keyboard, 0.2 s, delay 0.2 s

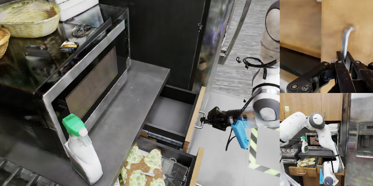R 287 790 627, -79 52 32, -48 -85 19, 11. Camera 694, 0 70 71, 100 0 0

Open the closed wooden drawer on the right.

> d1 s1 x11
